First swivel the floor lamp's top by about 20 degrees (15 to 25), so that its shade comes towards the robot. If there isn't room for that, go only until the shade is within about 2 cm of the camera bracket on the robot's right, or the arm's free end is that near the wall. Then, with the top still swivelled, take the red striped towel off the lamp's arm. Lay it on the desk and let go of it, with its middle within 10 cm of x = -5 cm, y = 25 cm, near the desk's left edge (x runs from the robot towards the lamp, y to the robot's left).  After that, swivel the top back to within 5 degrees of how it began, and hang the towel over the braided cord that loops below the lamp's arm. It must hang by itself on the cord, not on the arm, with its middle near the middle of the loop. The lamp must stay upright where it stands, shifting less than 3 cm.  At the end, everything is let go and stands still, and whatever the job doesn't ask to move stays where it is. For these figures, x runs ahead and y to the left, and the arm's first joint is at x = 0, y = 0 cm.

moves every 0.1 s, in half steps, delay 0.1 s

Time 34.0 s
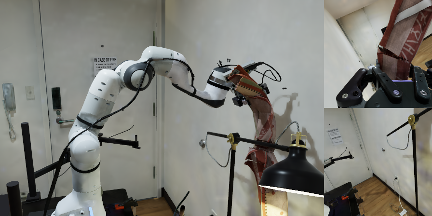C515 R584566522497498400411545502056e472551560

R487538500507510488490
R487538500507508489490
R488536502509508489490
R487538500509510489490
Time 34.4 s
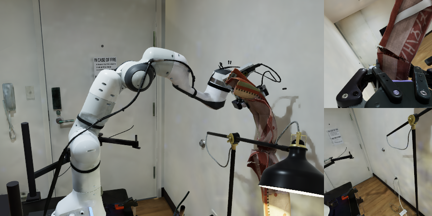C515 R583568521495499400414550504056e472551560

R488538502509510489490
R492534502508508493490
R495528504507506496490
R495524504508506498490
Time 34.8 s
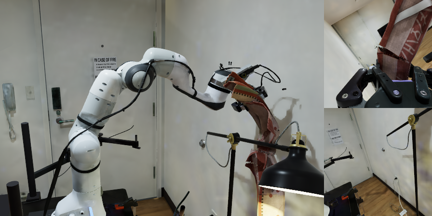C515 R582570521493500400416554506056e473552560

R495522504508506498490
R495522504508506498490
R497520503508504498490
R499516504506504498490
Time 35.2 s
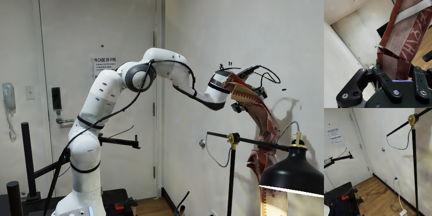C515 R581572520492501400416554507056e473552560

R501510504
R501506504
R501502504
hold
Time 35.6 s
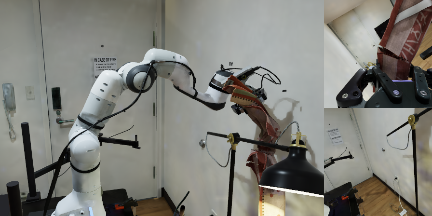C515 R581573521491503400417554509056e474552560

hold
hold
hold
hold
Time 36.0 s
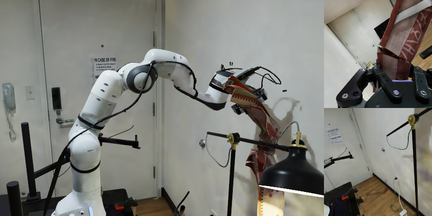C515 R581574521490503401417554510056e474553561

hold
hold
hold
hold
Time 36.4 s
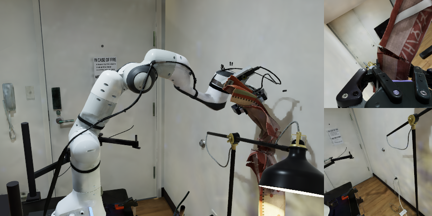C515 R581574521490503401417554510056e474553561

R492506494504500484490
R484514488507502469490
R478520482510504457490
R473522475513504452490
R470522471511502448490
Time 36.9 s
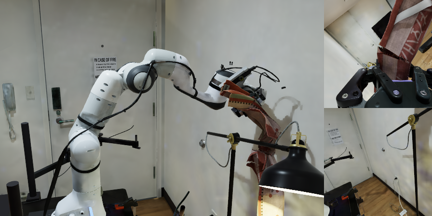C515 R580576521489508401426566513056e474552560

R471524467511500448490
R471526467513498446490
R471528465513498448490
R471528465513498448490
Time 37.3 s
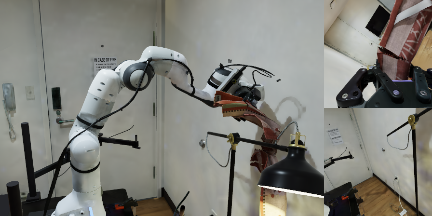C515 R576579519488515402446582519056e471550558

R469530466513498448490
R469532468513496446490
R467534468513496446490
R462540466513496446490
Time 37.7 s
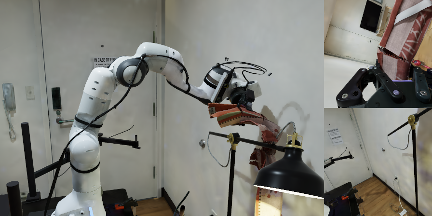C515 R574582516492523403470592525056e465545556

R457548463513496446490
R450558459511496447490
R443566459511494447490
R442574459511494448490
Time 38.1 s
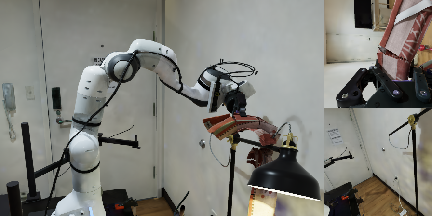C515 R570588513498529404497596529056e458541552

R440578462511492448490
R447580462511490448490
R455580462511488447490
R467582460509486447490
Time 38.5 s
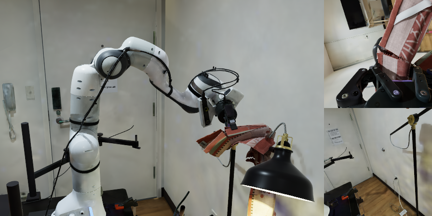C515 R564598510506533406523591534056e450537549

R476582461509486447490
R481578464510486451490
R485570465508486458490
R486560467508488464490
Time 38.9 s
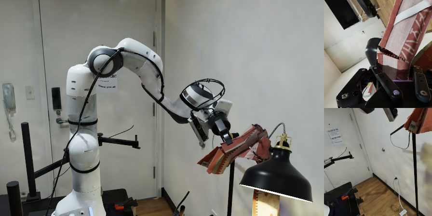C515 R563609507519533408545581538056e445535547

R485542471506490477490
R486536473505490482490
R488530474505490484490
R489530476505490484490
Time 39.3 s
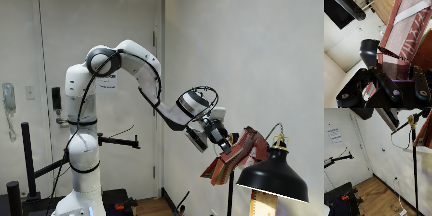C515 R563615505526532409555573541056e444535546

R489530476504492486490
R489530476505492488490
R489530478505492490490
R489530478505492490490
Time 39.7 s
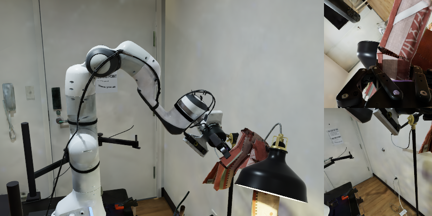C515 R563618504530530410560568543056e443535546

R489526478504492493490
R490522480503492497490
R488518483502494499490
R491514484502494501490
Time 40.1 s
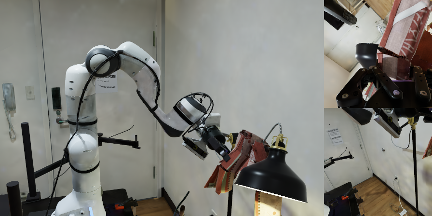C515 R563620504532530410563564544056e443535546

R491512484502494501490
R491512484502494501490
R490510486502494501490
R491504490
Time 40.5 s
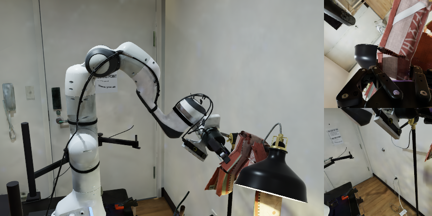C515 R562622502533530411562564545056e443535545

R493500496
R496496499
hold
hold
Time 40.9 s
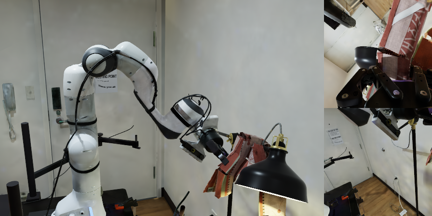C515 R561622501535531411561564546056e441534544

R505500503
R505500503
R505500503
R505500503
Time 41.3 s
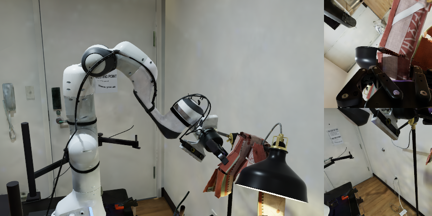C515 R561622501535531412561564547056e441534544

R505500503
R505502503
R505502503
R511522501500502487490
R515540502503504474490
R520560502505506463490
R519574500506508458490
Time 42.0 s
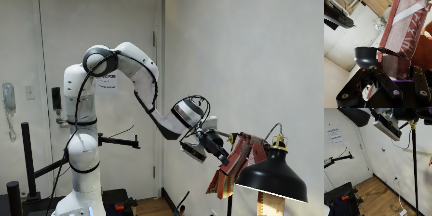C515 R562623501537529412566559547056e443535545

R523578499507510456490
R525576499507510454490
R530568497506510456490
R532562496503510461490
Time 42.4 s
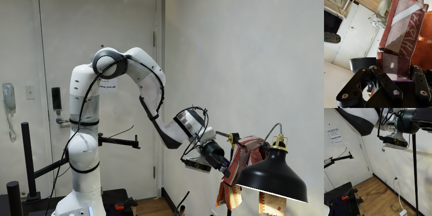C515 R565633502541525412578541548056e451537546

R537554497500508466490
R541546496499508469490
R530532497497506478490
R530526497497506478490
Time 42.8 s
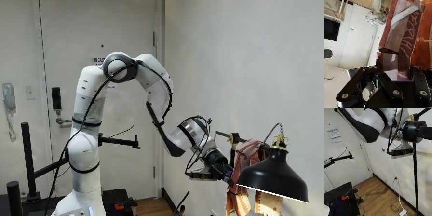C515 R570640502543521412584526547056e459541548

R528522496498506480490
R528518496496506480490
R522510495495504485490
R520508496495504485490
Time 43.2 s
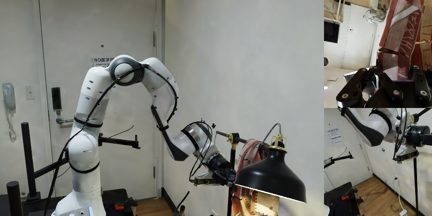C515 R573644501544518412586519547056e465544550

R520508496495504485490
R520508498495504485490
R520510498495504485490
R520510498495504485490
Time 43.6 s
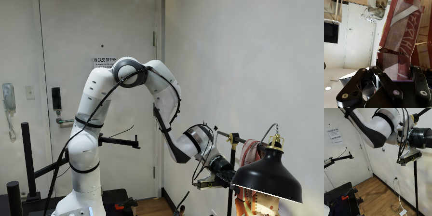C515 R576645501545516412587513547056e467546550

R516510497496504489490
R510508499496504493490
R506506498496504495490
R502504499496504495490
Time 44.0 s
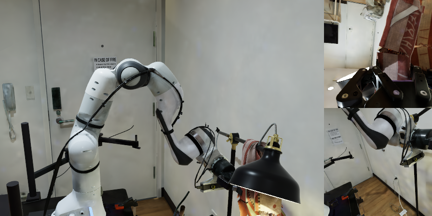C515 R578646501545514412588510546056e470547551

R500504500497504497490
R500504500495504497490
hold
R501504502
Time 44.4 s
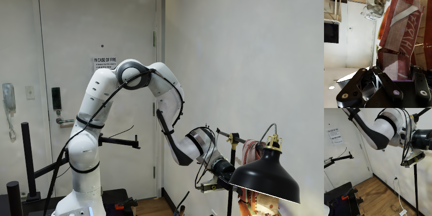C515 R578646501544513411588510546056e470548551

R501502504
R500500506
R498500507
R497498505
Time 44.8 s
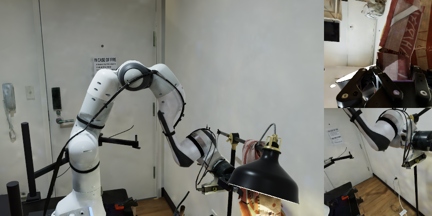C515 R578646500544511411589510545056e472549552

R497498503
R496498501
hold
hold
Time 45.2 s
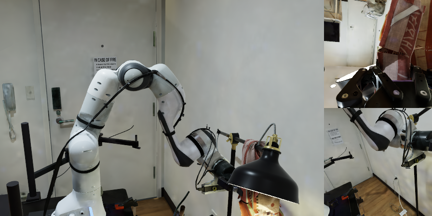C515 R578646501544511411589509545056e472549552

hold
hold
R498498499500500500526
R498498499500500500526
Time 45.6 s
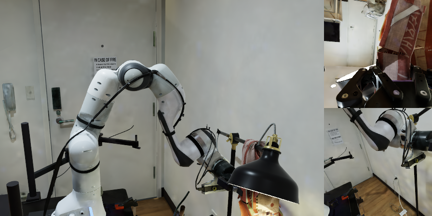C515 R578646501544511411589509545056e472549552

R498498499500500500526
R498498499500500500519
R498498499500500500510
hold
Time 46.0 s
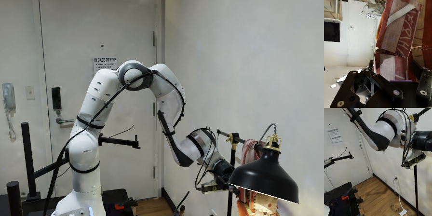C515 R578646501544511411589509545081e472549552

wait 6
R491496513
R485494527
R477492542
R472492552
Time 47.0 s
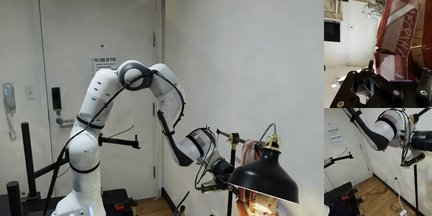C515 R577646502543511411589509544082e471549552

R462490568
R452488577
R460488560
R456484562
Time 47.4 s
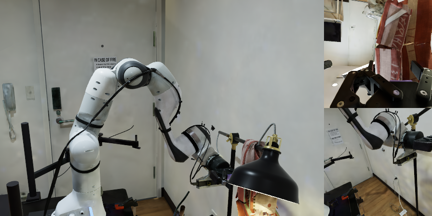C515 R573645511543511410589509544082e469547555

R452480563
R461482550
R456472553512502505500
R447464554522504510500
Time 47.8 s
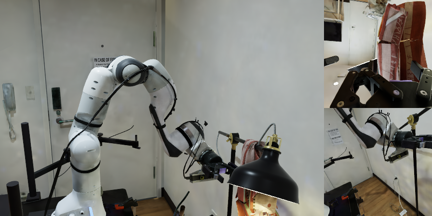C515 R567644520543511410589509544082e464545557

R457464543520504511500
R451452546529504514500
R446448550539504517500
R447436554546506521500
